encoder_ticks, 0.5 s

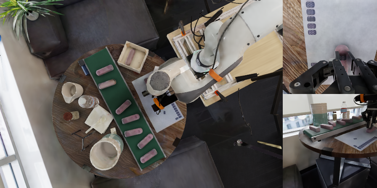R joints 0 -22 6 -145 2 122 94, 410 42 43, -1 0 -100, 100 3 -1, 16. Camera 510 96 963, -3 -7 -100, -89 45 0
2044,1797,2119,401,2068,3441,3116,16

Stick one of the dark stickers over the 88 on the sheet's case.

2045,1797,2120,395,2070,3456,3118,0
